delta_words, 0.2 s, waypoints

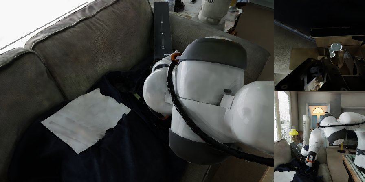R 135 691 774, 15 61 78, -98 1 17, 32. Camera 818, 0 74 67, 100 0 0

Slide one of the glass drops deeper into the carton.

R down 8 away 7 tipaway 0 open 1
